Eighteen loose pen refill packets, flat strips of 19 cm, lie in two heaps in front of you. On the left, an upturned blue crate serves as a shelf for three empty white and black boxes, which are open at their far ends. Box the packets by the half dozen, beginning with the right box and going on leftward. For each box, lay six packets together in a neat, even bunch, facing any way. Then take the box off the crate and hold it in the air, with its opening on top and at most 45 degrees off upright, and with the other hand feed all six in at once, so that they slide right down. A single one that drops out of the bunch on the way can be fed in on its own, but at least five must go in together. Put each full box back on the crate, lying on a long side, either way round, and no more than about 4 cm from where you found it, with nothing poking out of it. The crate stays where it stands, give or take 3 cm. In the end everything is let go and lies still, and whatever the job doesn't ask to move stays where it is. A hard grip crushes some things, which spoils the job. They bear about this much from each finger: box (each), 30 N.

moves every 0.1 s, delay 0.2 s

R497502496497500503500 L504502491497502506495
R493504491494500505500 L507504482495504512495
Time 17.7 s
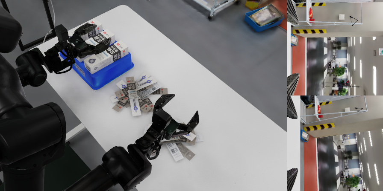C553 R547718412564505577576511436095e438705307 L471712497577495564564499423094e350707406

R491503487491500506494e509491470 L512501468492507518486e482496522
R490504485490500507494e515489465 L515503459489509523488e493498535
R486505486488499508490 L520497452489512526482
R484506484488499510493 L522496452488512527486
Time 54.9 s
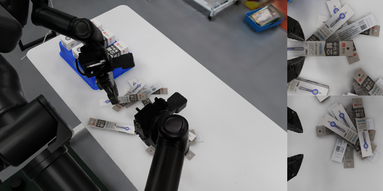C553 R515736370508599508568500427046e499669290 L477751429524597499505498400034e398668469

L484500459501517502500
L489507471501512501500
L493514480501508501500
L496516490500504501500
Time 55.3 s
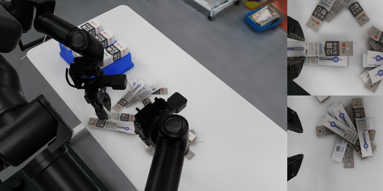C553 R515736370508599508568500427046e499669290 L470752413521598496481500402034e401670466

L500513495
L501507500
L501503499
L502500499500500500514
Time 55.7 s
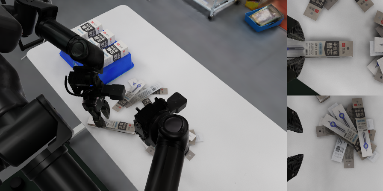C553 R515736370508599508568500427046e499669290 L469758411520598495478500402034e402672464

L502499499500500500513
L502498499500500499511
L502498500
L502498501
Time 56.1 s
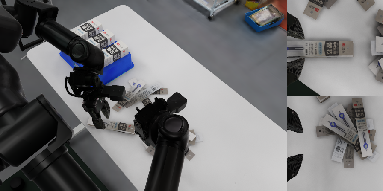C553 R515736370508599508568500427046e499669290 L469758411520598495478500402045e402672464

L502499502
L502499501
L502499501
hold
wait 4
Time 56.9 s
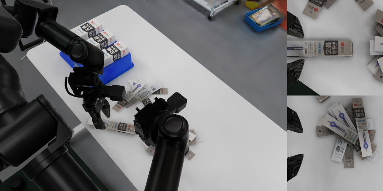C553 R515736370508599508568500427046e499669290 L469758411521598495478500402046e402672464

L500488501500498500500
L501477502500496500500
L509473514500484500500
L514476525500472500500
L516484533500466500500
L516490532500464500500
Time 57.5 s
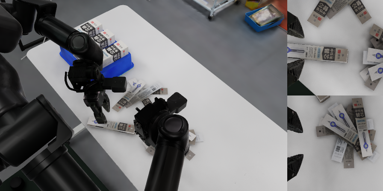C553 R515736370508599508568500427046e499669290 L473748417521598501501501400046e401671466

L515493530499465500500
L514494528499466500500e498498503
L512495526499470500500e502493504
L511495526500475501500
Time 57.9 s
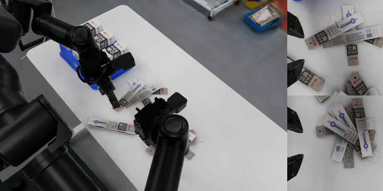C553 R515736370508599508568500427046e499669290 L480744430518598510551500414046e398672467

L509497521500479501500
L509496515500482500500
L505499504499491500500e505493502
L502500499e504491504
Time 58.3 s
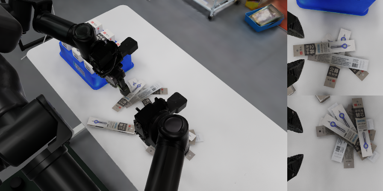C553 R515736370508599508568500427046e499669290 L484742440513598516575501434046e399671467

hold
L498501499
L498502498
L498502498
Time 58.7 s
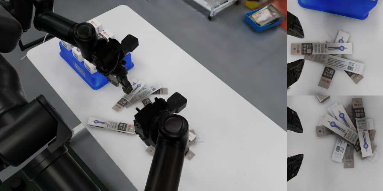C553 R515736370508599508568500427046e499669290 L485742440513598516577500436046e400669467

L499501499
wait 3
L504509505500500498500
L508517510500500497500
L508527516501500496500
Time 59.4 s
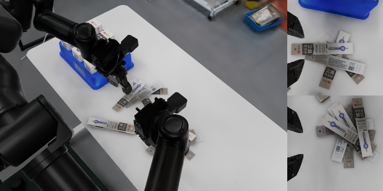C553 R515736370508599508568500427046e499669290 L486743440515598515576498436046e399669467

L511531517501500495500e500499500
L507531515e502499499
L507525515501499498500
L507517507
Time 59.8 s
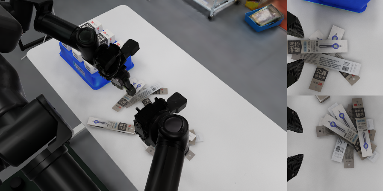C553 R515736370508599508568500427046e499669290 L489754446520597516576494436046e399670467

L503515502
L502509499
L501505499
L501502499500501500482
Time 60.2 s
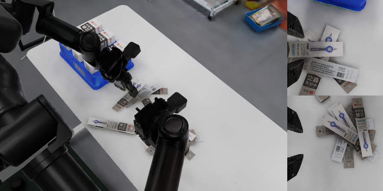C553 R515736370508599508568500427046e499669290 L491760448522596516577493436046e400671466

L501500498500501500482
L501499499500500500486
L501499499500500500494
L501499499500500500495
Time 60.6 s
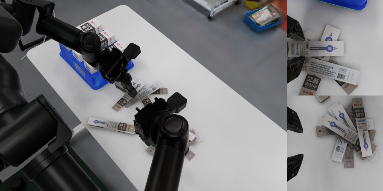C553 R515736370508599508568500427046e499669290 L491760448522596516577493436034e400671466

L501499499500500500495
L501499499500500500505
hold
hold
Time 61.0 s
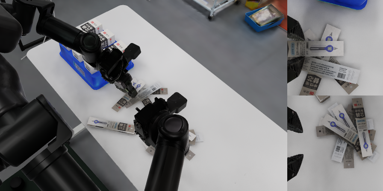C553 R515736370508599508568500427046e499669290 L491760448522596516576493436034e401671465

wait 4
L500488500500502500500
L500476500501503500500
L495471486501515501500
L488474470501527502500
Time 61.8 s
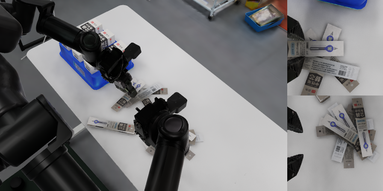C553 R515736370508599508568500427046e499669290 L491756447522596516575494434034e401669467

L482486460502535502500
L479497456502537502500
L477503455502537504500
L479501455502537503500
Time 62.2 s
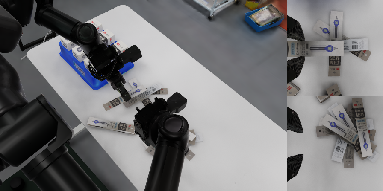C553 R515736370508599508568500427046e499669290 L485750432524597507539497408034e402663469

L483501460502534502500
L483502464502530503500e516499490
L487509472502522502500e513505488
L490516476500516501500
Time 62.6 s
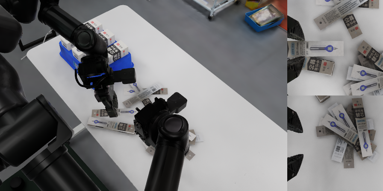C553 R515736370508599508568500427046e499669290 L477750414521598498488500401034e408661466

L492519489500508501500
L494518496
L497513500
L497508499
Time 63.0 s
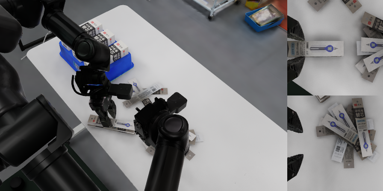C553 R515736370508599508568500427046e499669290 L476756410521598496478500402034e411662464

L498503499500500501514
L498502499500500501513
L498501499500501501510
L498502500
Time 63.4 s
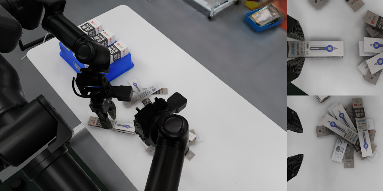C553 R515736370508599508568500427046e499669290 L476757410520598496479500402043e411663463

L498502500e498504499
L498502501
hold
hold
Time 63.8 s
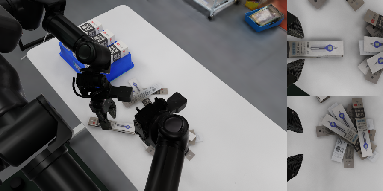C553 R515736370508599508568500427046e499669290 L475757409519598495478500403046e411664463

hold
L499489502
L499477501500499500500
Re508486498 L499463512501490498500
Re510481497 L496457524501482498500
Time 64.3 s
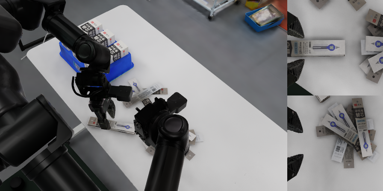C553 R515736370508599508568500427046e500668290 L474754410518598496478500402046e409663465

R498501505499505500500 L493461533500477498500
R490504514499512502500 L493465535500474497500
R480508524500519503500 L490469536501472497500
R477509530500524503500e502509514 L489470534500472497500
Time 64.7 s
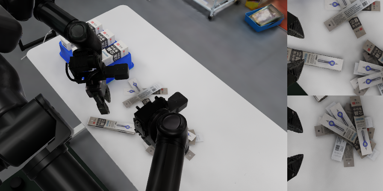C553 R514737374508600505558499419046e501668292 L471737424521598505516502401046e398659473

R473511532500526504500e510499516 L488471533500473498500
R478510530499526502500 L488470535500473498500e473482514
R478510531500526502500 L487473543500477498506e469474516
R478510530499526502500 L484476556502481498506
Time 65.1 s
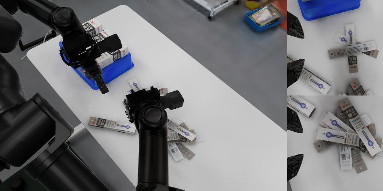C553 R505741385504600503527501404046e502672299 L467727436521597512549500413046e386656478

R479511529498525502500e516496538 L483487559501489499513
R480512529498524501500 L484495557500496499510
R483516527499519500500 L486498553500498500513e473480505
R484520522500514499500 L487498547501498500508e479482504
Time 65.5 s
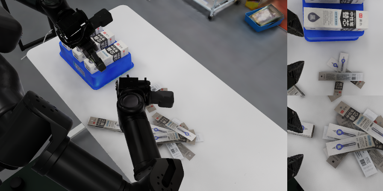C553 R495745399500600500490500401046e505674313 L461721458520597516562500422057e374648483

R490521513499508499500 L489498538501499500509
R493521508499503499500e502499517 L490500532501500500506
R502515501e506493508 L495500518
R509506500500500497500 L498500507
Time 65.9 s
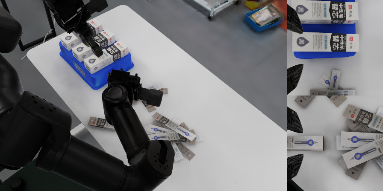C553 R487752407497600500478499402046e505678324 L457721473520597516563500422068e366643484

R510502498501501497500
R509502498501501497500
R509502498501501497500
R510502498501502498500
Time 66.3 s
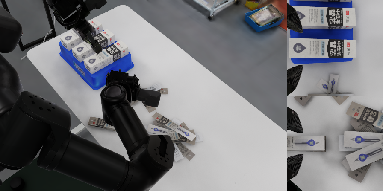C553 R487753407498600499479499402046e505677326 L457720475520596517563500423069e365643484

R507501499
R504501500
hold
hold
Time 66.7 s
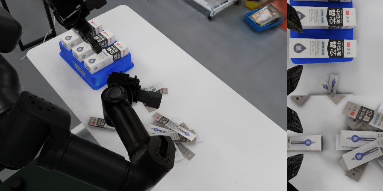C553 R489753407499600500478500403046e506677325 L457721475520597517563500423069e365643484

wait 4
L501510501
L503520503500501500500
R504506498 L502532503
R508513497e508489501 L502537503499501501500
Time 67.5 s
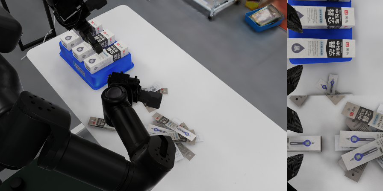C553 R490753407500600500477500403046e506676325 L458725476521596517562500422069e366645484

R506518496e508489504 L499536501
R506517498 L498531500
R501515499 L498523499
R498512499 L498517498
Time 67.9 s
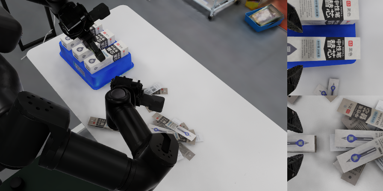C553 R492759406500600500477500403046e508674326 L459737477521596517562500421069e368648483

R497507499500499500476 L499508499500500501479
R497503499500499500476e505492505 L499503499500500501479
R497501500500499500482e505492506 L500500499499500500484
R500500500500500500500 L500500500500500500500
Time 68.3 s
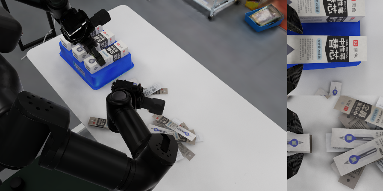C553 R492762406500600500477500403034e508674326 L458741477520597517562501421055e369650483

R500500500
hold
R498500500500500501514 L500500500500500500514
hold
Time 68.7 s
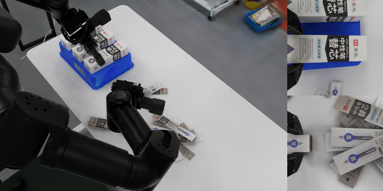C553 R493762406501600500477500403034e509672327 L458741477520597516562501421055e369650483

R499500500500500500496e497504498 L500500500500500500496
R500500500500500500491e497504498 L500500500500500500492
R497501500500500501491 L500500500500500500491
hold
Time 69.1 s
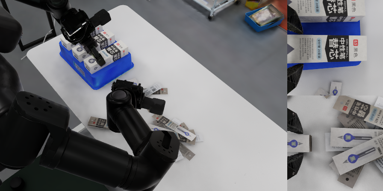C553 R492762406500600500477500403036e508673327 L458741477520597516562501421058e369650483

hold
hold
hold
L500500499500500500494
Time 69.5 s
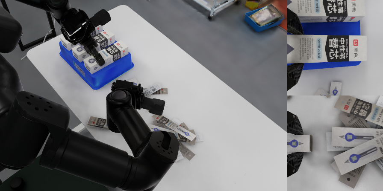C553 R492762406500600500477500403035e508673327 L458741477520597516562501421055e369650483

L499500499499500500494
L499500499499500500495
L500500500499500500505
hold
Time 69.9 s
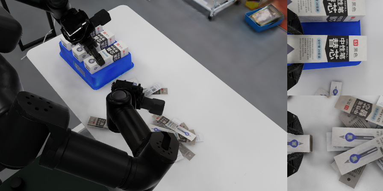C553 R492762406500600500477500403035e508673326 L458741477520597516561500421055e369650483

hold
hold
hold
R501488500501498496488 L500488500502500498500
R502476500503495492488 L500475500504499496500
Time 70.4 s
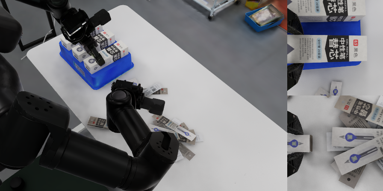C553 R492762406500600500477500403035e508673326 L458741477520597516561500421055e368649483

R508458504505491487489 L515465501509499489500
R516446507506489484489 L530462500514499483500
R524438512507487482489e519463502 L541474495517498480500
R528437512507487480490e519459501 L547487492518498479500
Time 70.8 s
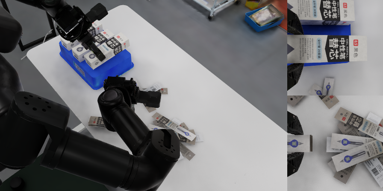C553 R496747407517598506488508401034e511667325 L464729478533590528563501422055e366650483

R533435513507487479490 L546498487517499480500
R531437512507487480490 L543501487517499480500
R532436514508487480490 L533505487517499480500e518544482
R530436514507487480490 L524510486517498481500e514547477
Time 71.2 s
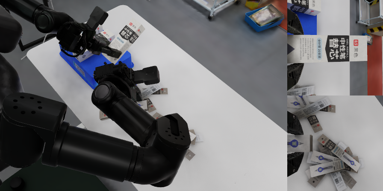C553 R508722412541589520511518402034e517654324 L484722478557563552566502425055e371660479

R526435518507487480490e506466490 L513516486517497481500
R522435522507487480490e505468494 L509516486517498480500
R517434528507487480490 L506518486516498483500
R513435532508488480490 L506517486515498484500
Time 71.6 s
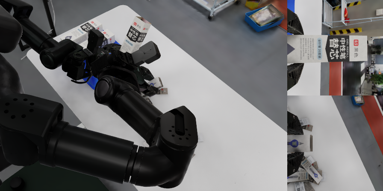C553 R518697419559572537534520408034e519642320 L493722474570525566568501427055e378676470

R509435536508488480490 L511512484513498486500e515539458
R507436537507488481490 L513513482511498489500e516536454
R507435538507488481490 L515508482506498492500
R507435537508488481490 L515505483503498495500
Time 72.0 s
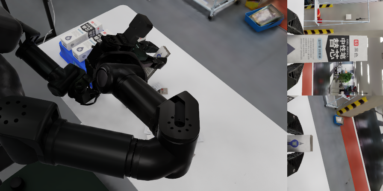C553 R522673432567550554555515418034e520633322 L497726467572496570570500428055e384690456

R500442543507489482490 L510500491501499497500
R494449548506490483490 L503500496e497508489
R482466551505492487490 L500499501e491507492
R478480549504495491490 L497501502
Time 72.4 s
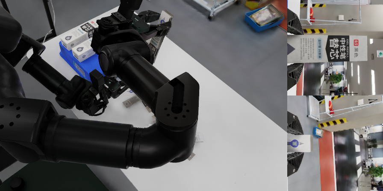C553 R522651450567527569571506429034e520627330 L502726462571490570570500429055e389695447

R475494544502496495490 L498500502
R478501537501498497490
R482503529e492508532
R484503524500498499490e492507525 Le494505494
